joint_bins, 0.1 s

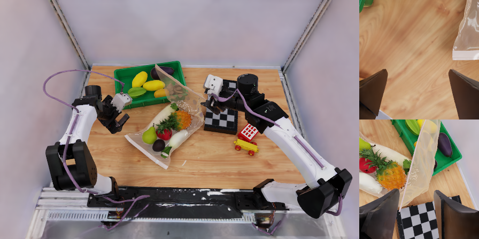R joints 31 72 72 -24 -26 -36, 305 -62 315, 49 79 -36, 85 -34 41, 46. L joints 9 83 62 -47 19 53, 306 321 118, 39 -28 -88, -72 -69 -10, 86. Camera -173 29 959, 51 0 -86, 1 -100 1

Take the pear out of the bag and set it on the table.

128 128 128 128 128 128 133 120 128 128 126 127 128 255
